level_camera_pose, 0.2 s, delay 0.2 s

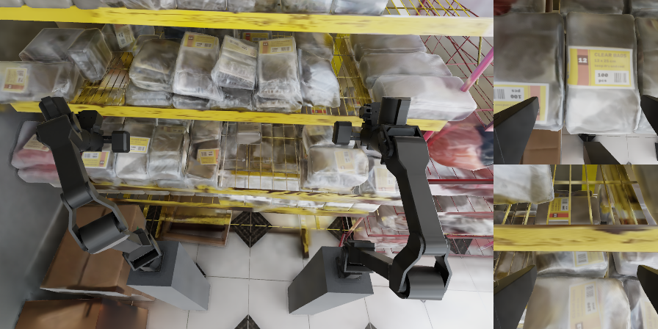R 329 573 506, 3 62 79, 100 0 -5, 86. L -432 634 502, 1 83 56, 100 0 0, 86. Camera 867, 0 83 56, 100 0 0
R582643377503562579600500495086 L392659376501583556600500500086

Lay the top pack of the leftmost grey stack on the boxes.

L370667367500592540600500500086
